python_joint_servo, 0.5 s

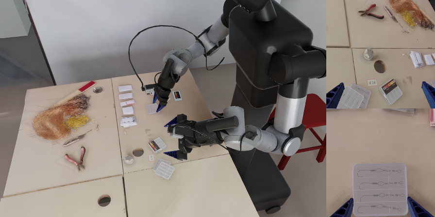R joints -21 -33 29 -103 -21 76 -56, 393 -202 16, 42 4 -91, 8 -100 0, 69. L joints -6 15 19 -130 49 81 85, 423 198 229, 72 -44 -54, -21 -87 44, 102. Camera 562 807 1014, -15 -70 -70, -98 21 0
right.servo_j([-0.361, -0.577, 0.500, -1.805, -0.372, 1.324, -0.974])
right.gripper.move(0.069)
left.servo_j([-0.111, 0.266, 0.332, -2.263, 0.854, 1.407, 1.491])
left.gripper.move(0.102)

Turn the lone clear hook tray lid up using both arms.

right.servo_j([-0.360, -0.585, 0.490, -1.843, -0.380, 1.350, -0.969])
right.gripper.move(0.054)
left.servo_j([-0.087, 0.312, 0.411, -1.996, 1.332, 1.338, 1.548])
left.gripper.move(0.099)
